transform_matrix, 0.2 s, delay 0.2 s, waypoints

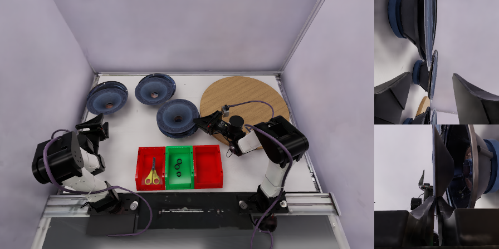R 342 -39 125, 62 78 -11, -5 -10 -99, 2. L 351 395 119, 97 19 -15, 15 1 99, 58. Camera -112 10 856, 51 -1 -86, -1 -100 0
right matrix: 0.786 -0.048 0.616 0.342 -0.618 -0.098 0.780 -0.039 0.023 -0.994 -0.107 0.125; gripper: 0.002
left matrix: -0.195 0.148 0.970 0.351 0.981 0.015 0.195 0.395 0.014 0.989 -0.148 0.119; gripper: 0.058

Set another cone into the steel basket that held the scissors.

right matrix: 0.783 -0.046 0.621 0.342 -0.622 -0.097 0.777 -0.041 0.024 -0.994 -0.105 0.112; gripper: 0.000
left matrix: -0.198 0.155 0.968 0.351 0.980 0.017 0.198 0.395 0.015 0.988 -0.155 0.117
